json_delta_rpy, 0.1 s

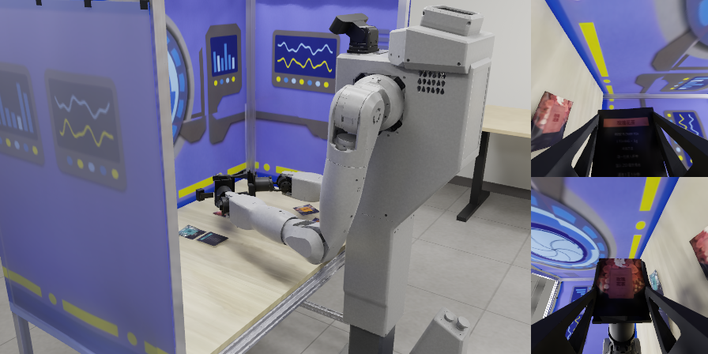R 631 -20 143, 76 65 -1, -2 0 -100, 74. L 680 -4 142, 77 -64 0, 0 1 100, 75. Camera -612 1464 884, 55 -76 -34, -81 -59 0

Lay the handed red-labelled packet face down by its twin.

{"right": {"grip": 0.78}, "left": {"grip": 0.76}}
